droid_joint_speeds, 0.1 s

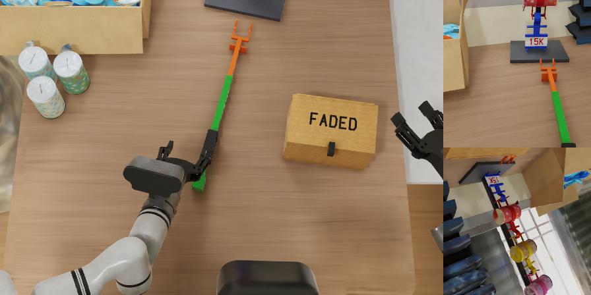R joints -16 65 -115 -103 24 -33 233, 398 -260 351, 86 51 -3, -46 80 38, 62. L joints -17 -95 149 108 24 -54 -78, 411 124 125, 80 -22 -56, -26 -97 1, 61. Camera -6 51 1324, 34 0 -94, 1 -100 0

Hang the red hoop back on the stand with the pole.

done
